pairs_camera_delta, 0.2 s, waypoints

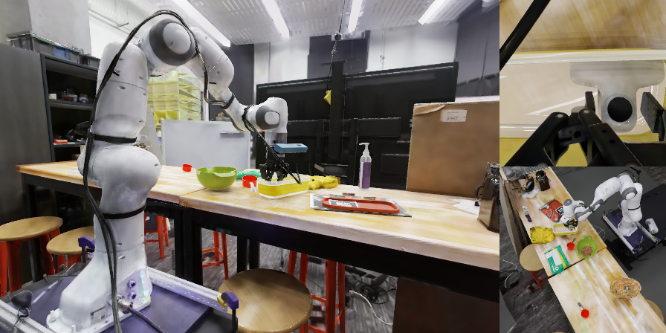R 100 82 989, -1 99 13, -83 6 -55, 50. Camera 239, 1 -99 -13

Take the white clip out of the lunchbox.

position x=+0 y=+0 z=+0 grip=-40
